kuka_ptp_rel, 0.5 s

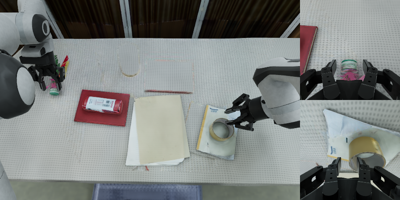R joints -2 7 -18 -146 47 135 -15, 408 -315 79, 7 50 -87, -100 1 -7, 33. L joints 8 42 5 -90 4 99 146, 524 398 54, -57 0 -82, -1 100 0, 54. Camera 120 -24 835, 42 1 -91, 3 -100 0

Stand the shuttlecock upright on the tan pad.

R: PTP_REL {A1 -6.25, A2 -19.68, A3 -2.27, A4 -1.00, A5 -27.49, A6 -6.69, A7 25.76}
R: GRIP(33.4)
L: PTP_REL {A1 0.23, A2 3.05, A3 -0.11, A4 1.24, A5 -0.51, A6 1.03, A7 -0.30}
L: GRIP(51.7)
